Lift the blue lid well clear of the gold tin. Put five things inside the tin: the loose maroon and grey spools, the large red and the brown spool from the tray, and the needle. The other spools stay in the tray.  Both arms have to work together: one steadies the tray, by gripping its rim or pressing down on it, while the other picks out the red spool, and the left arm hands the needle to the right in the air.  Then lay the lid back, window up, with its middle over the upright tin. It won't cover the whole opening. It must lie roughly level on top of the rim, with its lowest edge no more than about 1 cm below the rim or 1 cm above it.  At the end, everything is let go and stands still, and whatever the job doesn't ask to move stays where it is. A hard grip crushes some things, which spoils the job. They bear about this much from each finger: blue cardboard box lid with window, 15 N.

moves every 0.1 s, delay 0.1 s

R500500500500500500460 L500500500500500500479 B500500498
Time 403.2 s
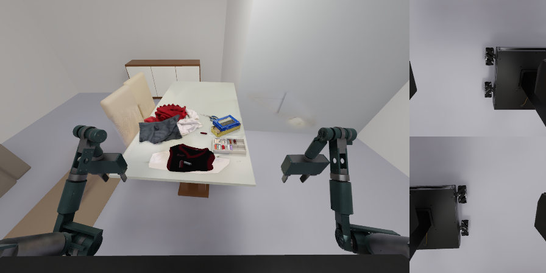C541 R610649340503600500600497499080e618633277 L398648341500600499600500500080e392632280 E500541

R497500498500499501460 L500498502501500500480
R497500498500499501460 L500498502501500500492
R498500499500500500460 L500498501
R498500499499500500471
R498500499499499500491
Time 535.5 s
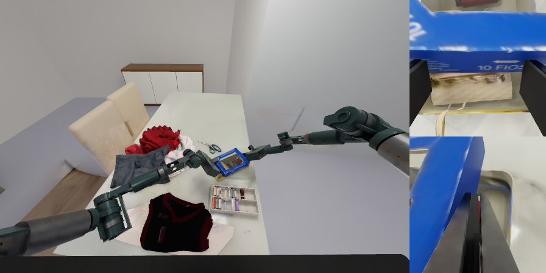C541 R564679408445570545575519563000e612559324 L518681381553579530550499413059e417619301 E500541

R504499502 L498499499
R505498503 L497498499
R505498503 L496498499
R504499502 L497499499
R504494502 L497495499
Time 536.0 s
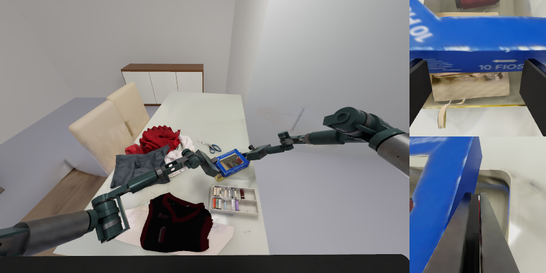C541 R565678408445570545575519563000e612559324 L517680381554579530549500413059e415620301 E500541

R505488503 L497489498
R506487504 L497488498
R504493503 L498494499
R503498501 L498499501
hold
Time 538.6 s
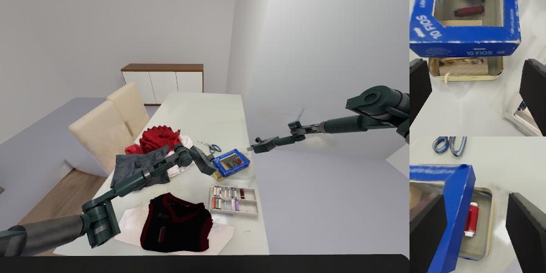C541 R572662408445570545575519563040e617545322 L511664373554579530549500413059e407623298 E500541

hold
hold
hold
hold
hold
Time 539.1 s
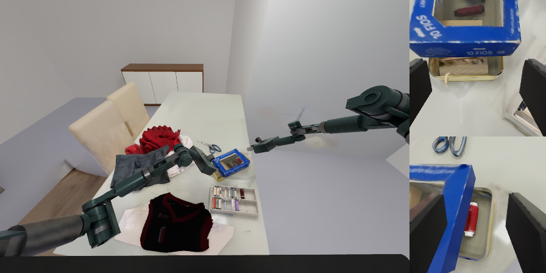C541 R572662408445570545575519563040e617545322 L511664373554579530549500413059e407623298 E500541

hold
hold
hold
hold
hold
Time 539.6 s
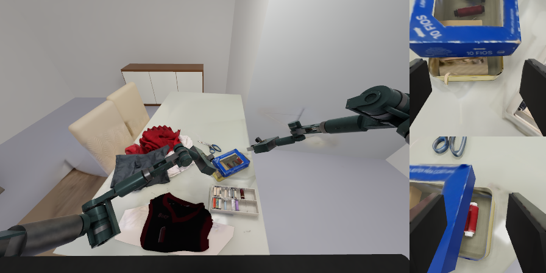C541 R572662408445570545575519563040e617545322 L511664373554579530549500413059e407623298 E500541

done
